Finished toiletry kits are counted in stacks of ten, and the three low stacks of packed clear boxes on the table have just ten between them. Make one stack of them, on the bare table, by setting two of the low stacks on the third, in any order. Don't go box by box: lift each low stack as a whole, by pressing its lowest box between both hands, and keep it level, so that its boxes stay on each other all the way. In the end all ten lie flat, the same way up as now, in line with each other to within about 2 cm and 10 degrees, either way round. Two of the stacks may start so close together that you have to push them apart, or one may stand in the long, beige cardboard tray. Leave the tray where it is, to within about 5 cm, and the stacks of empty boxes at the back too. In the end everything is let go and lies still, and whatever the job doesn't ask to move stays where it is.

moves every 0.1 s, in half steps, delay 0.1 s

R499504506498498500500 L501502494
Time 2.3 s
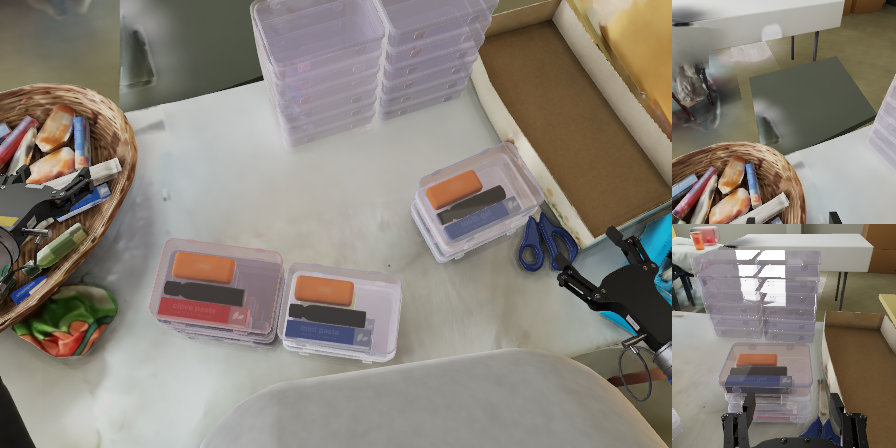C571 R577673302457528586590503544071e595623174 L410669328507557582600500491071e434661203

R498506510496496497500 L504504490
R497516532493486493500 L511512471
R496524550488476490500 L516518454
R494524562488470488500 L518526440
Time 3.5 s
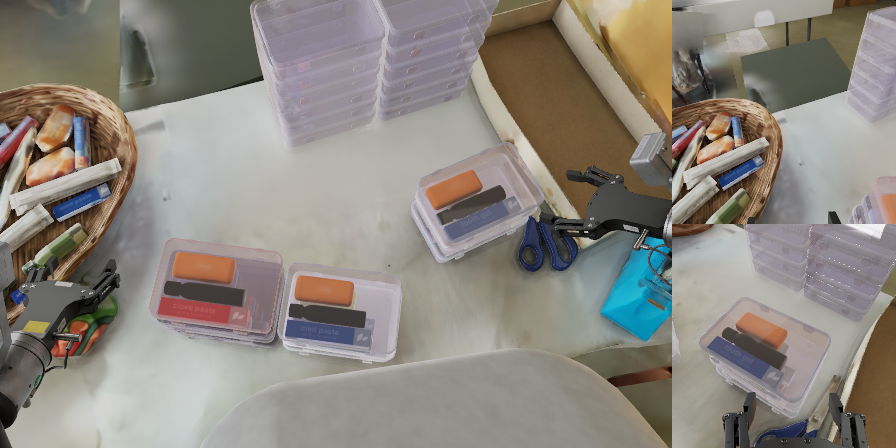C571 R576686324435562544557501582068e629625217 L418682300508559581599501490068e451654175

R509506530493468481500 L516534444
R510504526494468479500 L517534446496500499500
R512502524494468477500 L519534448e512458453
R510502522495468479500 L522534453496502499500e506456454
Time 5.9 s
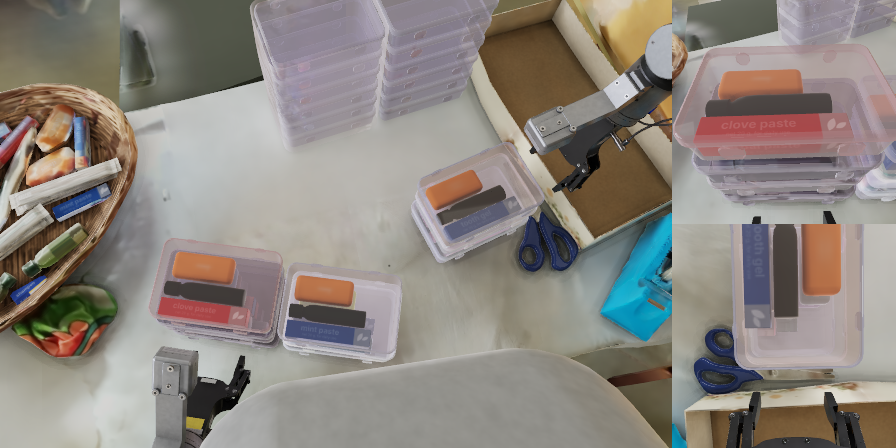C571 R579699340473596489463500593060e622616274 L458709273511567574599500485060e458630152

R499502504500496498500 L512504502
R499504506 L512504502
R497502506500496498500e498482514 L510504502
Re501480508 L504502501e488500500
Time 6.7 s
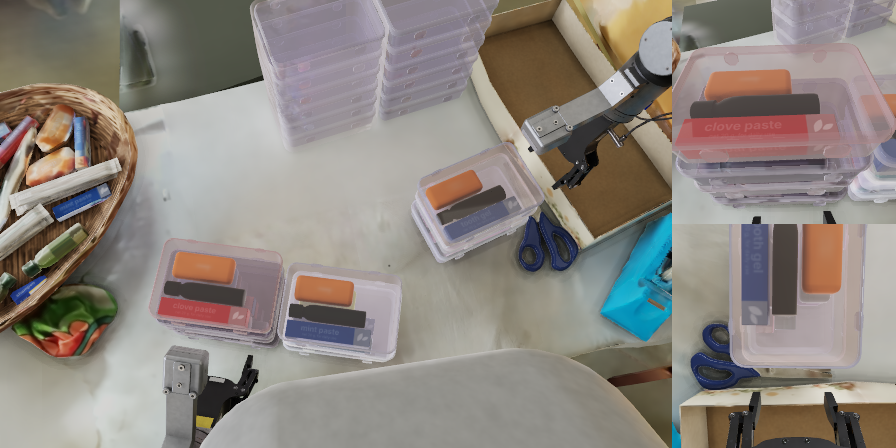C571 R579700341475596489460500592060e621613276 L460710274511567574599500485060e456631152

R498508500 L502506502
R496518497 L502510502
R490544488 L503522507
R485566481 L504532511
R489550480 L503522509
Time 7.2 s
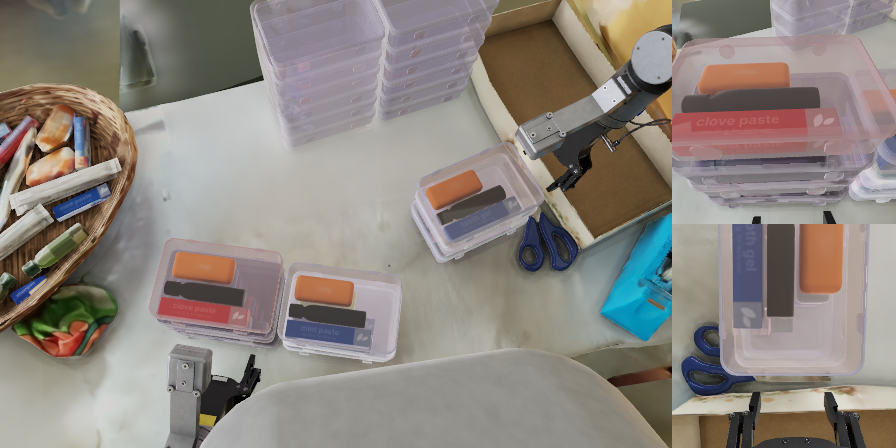C571 R577707341475596490460499592060e620615277 L461714275511567573599500485060e456633154

R489550484e490506510 L502522511500502500500e487518514
R484562489e484510513 L502528514e485524518
R488544490 L502520511
R486520489 L501510516
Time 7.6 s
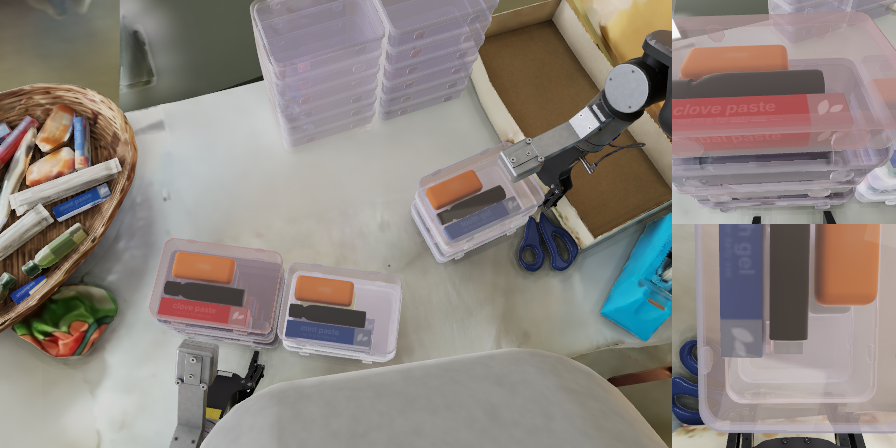C571 R575716338475596489460500592060e618617278 L461719277512567573599500484060e455637157

R482516489 L502506523
R471512481500504502500 L500504535
R464506476500508502500 L499500542
R452504470498516502500 L496494558
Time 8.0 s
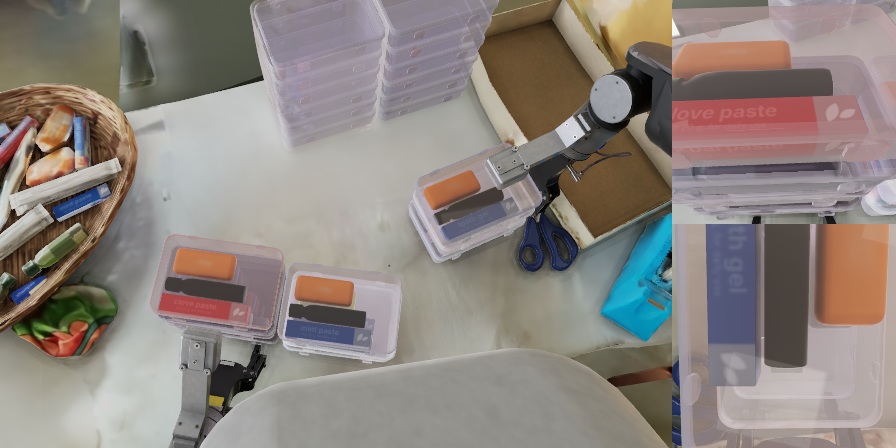C571 R571718337475596491463499593060e618618278 L461721281512568573599500484060e455641160

R443502466498524502500 L495494566
R435502465500526502500 L494494570
R435500467500526502500 L494494570
R444500472498522502500 L494494560e484534546
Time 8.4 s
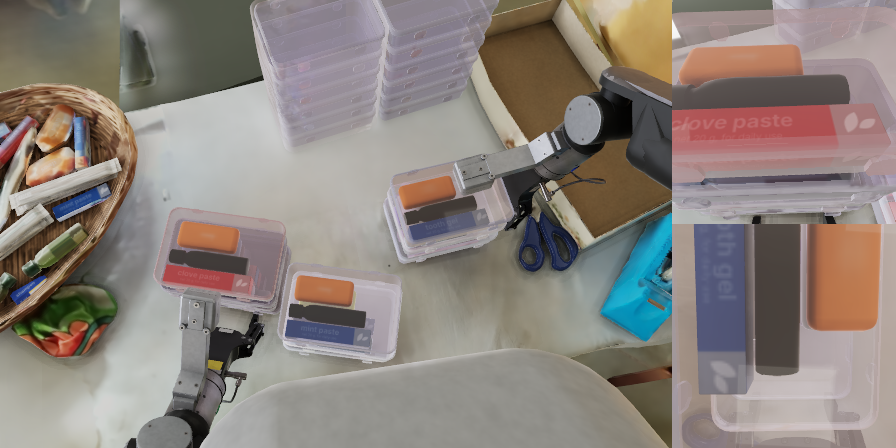C571 R561718332474596496481499598060e619619276 L460721293512568573599500484060e454649168

R451498477498520502500 L493492552e481526539
R482492485500512502500 L493494515
R510488488 L493492483502504500500
R532484479499500504500 L499494469498516502500
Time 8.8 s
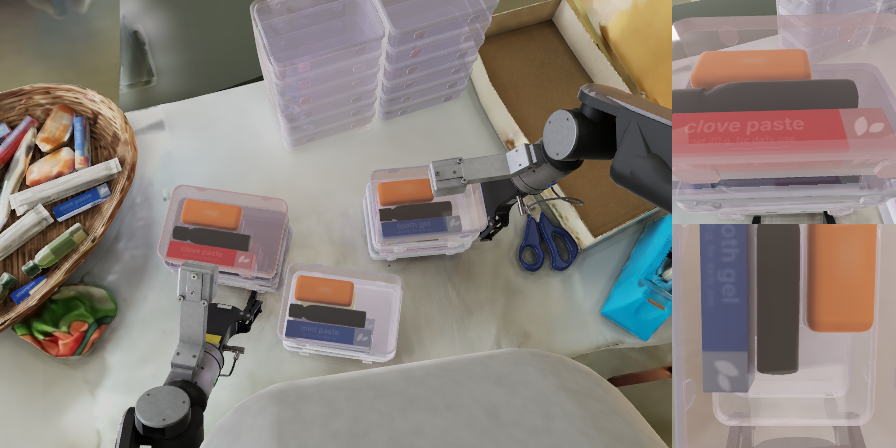C571 R554717329472596498492499600060e620619274 L460720299513567573599500483060e451653173

R531482463501498508500 L501494472495526503500
R527480450500496510500 L502490478495532503500
R524480443500496512500 L502492478493534505500
R518480444500494512500 L503492480495536507500
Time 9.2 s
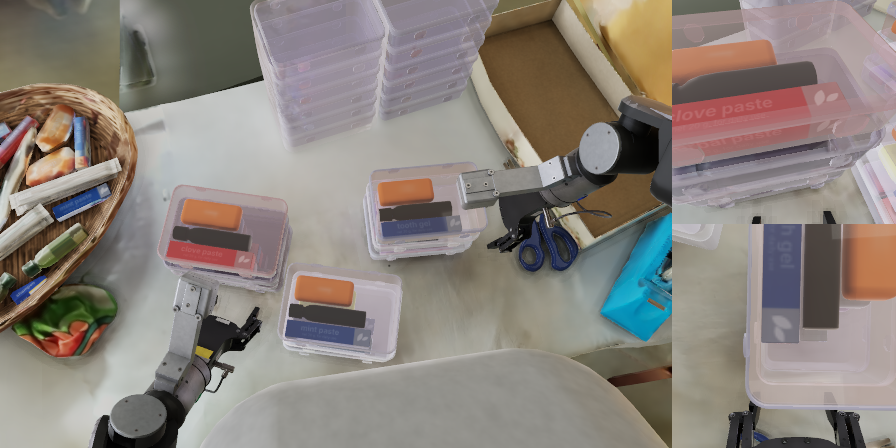C571 R559713321466594499490498599060e627613267 L461719293526570567593500464060e441649171

R518480442500494510500 L505488483497536506500
R507478444500494512500 L505488481495536505500
R504478442500494512500 L505488481495536505500
R493478444500494510500 L509488481497538506500
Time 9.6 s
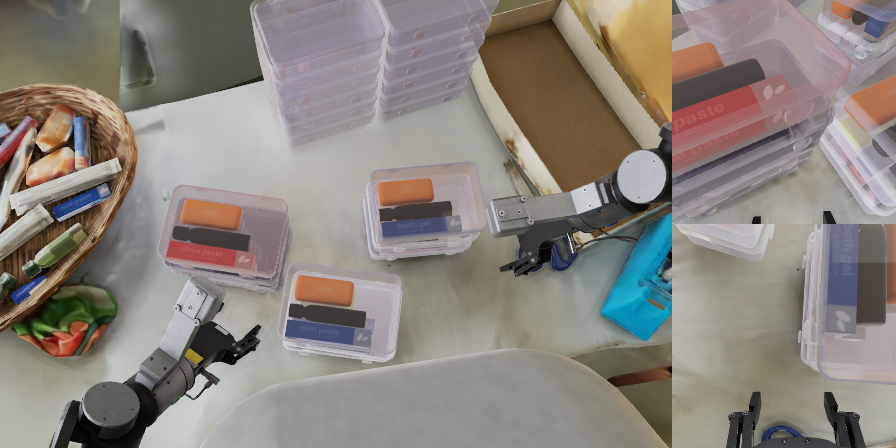C571 R561707311457590498486495599060e632606259 L463717289540573555581500441060e427646174

R487478445500492510500 L514488480497538506500
R470478452500490512500 L516488478495536507500
R461482455500492512500 L518486479495536507500
R445484464500492512500 L523484482497534506500
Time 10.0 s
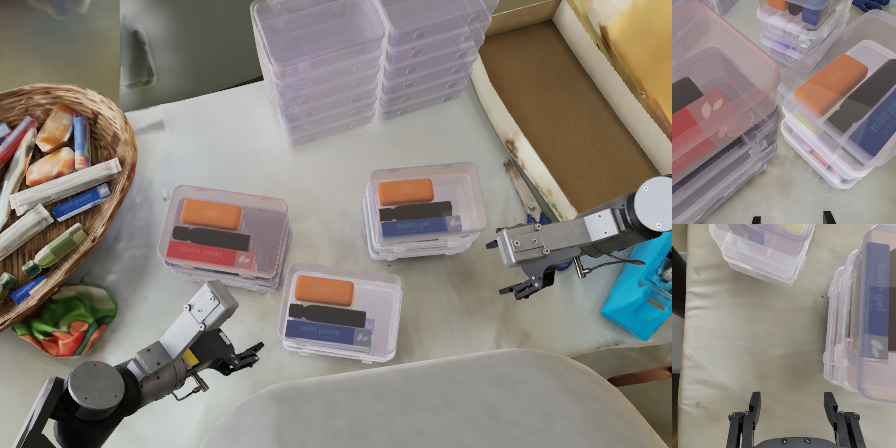C571 R557703302450586497481493598060e635602254 L466715284550577540562500422060e416642180

R444488472500492510500 L522486488499530506500
R448490483500492510500 L520488489499522504500
R458494487499494506500 L517490495499516504500
R465498492499496504500 L515492494498512502500
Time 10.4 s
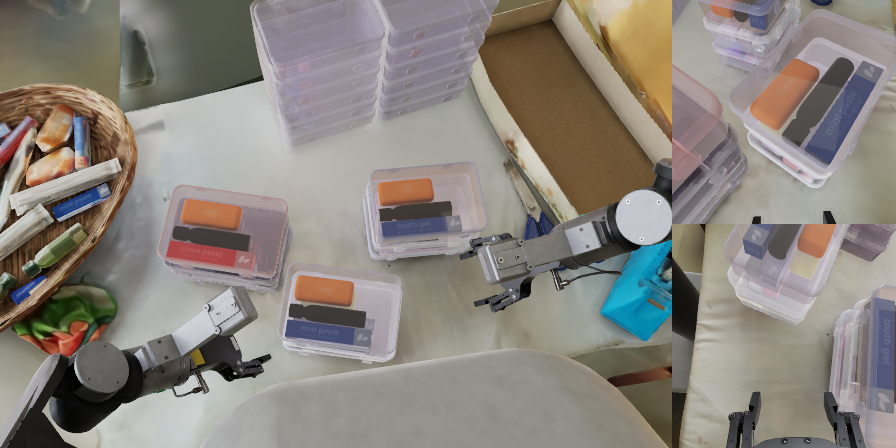C571 R547700298444583494477491597060e634603255 L470713281553580529547500412060e411641186

R468496497499496504500 L513492496500510502500
R474496500501496504500 L509494497500508502500
R478496500 L509496497500506500500
R482498499 L506496499500504500500
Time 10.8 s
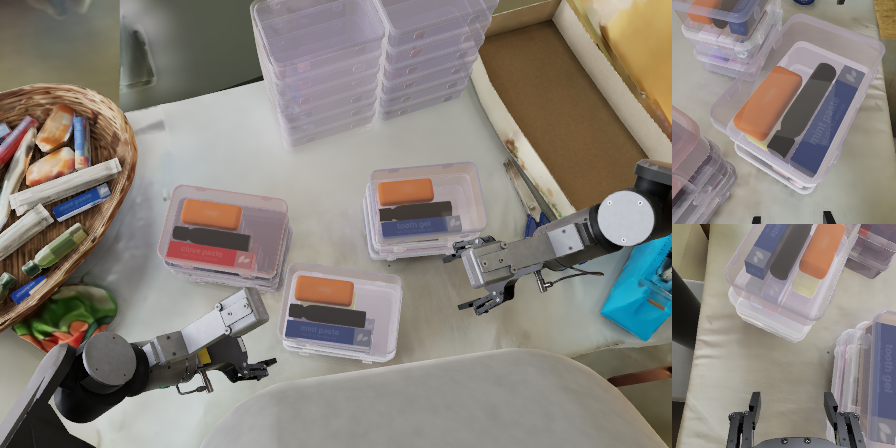C571 R541700297442581493474490596060e633606257 L473712280554580524541500409060e409641188

R484498499e498516500 L507498497500504502500
R488498500e498514498 L504498499
R489502492498498502500 L504496499500504500500
R489502494 L504496499
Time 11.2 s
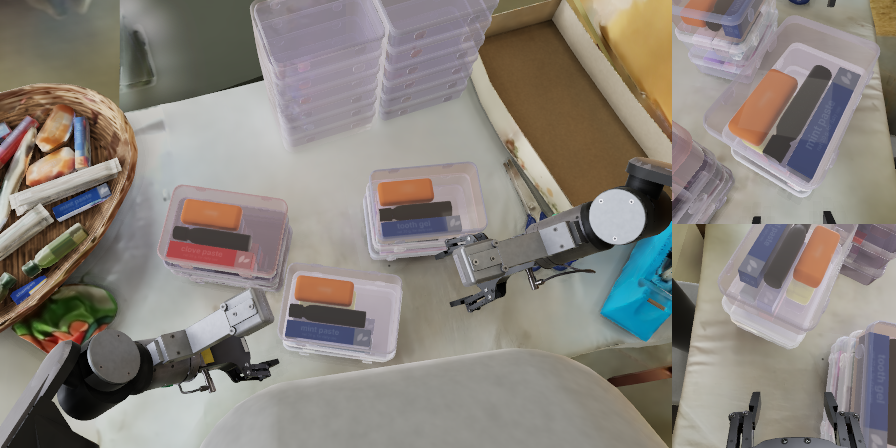C571 R539699297442581493474489596060e633608257 L473712279554581523539500408060e409641189

R488500498 L504498499500504500500
R494500499 L504498499
hold
hold
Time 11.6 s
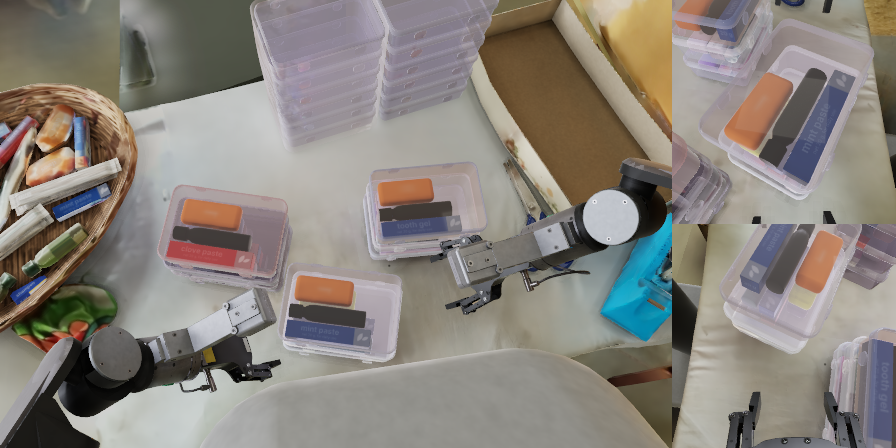C571 R537699297442581493474490596060e632609258 L474711279555581522537500407060e409641190

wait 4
R500508498 L508504499
R503516496 L514506498
R485538491 L518512501
R467554488 L513520504
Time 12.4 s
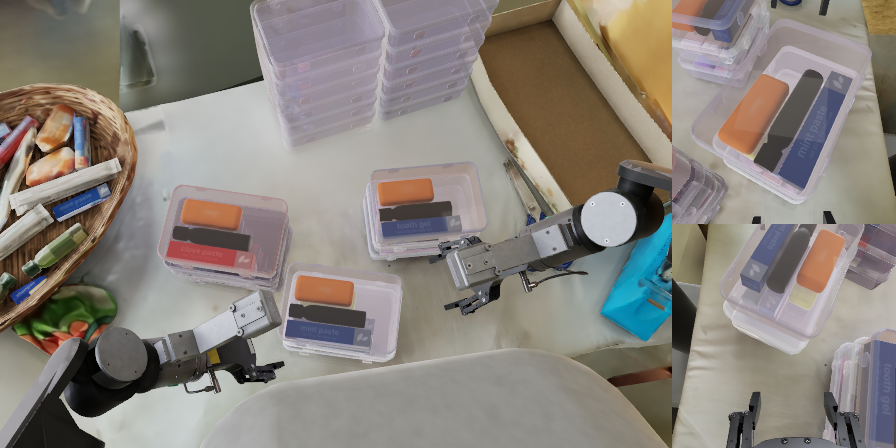C571 R536701297442581493473489596060e632610258 L476712279555581521536500407060e409642190

R472538487 L508514503
R469538491 L507514505
R462550496 L509518506
R465542490 L510516504
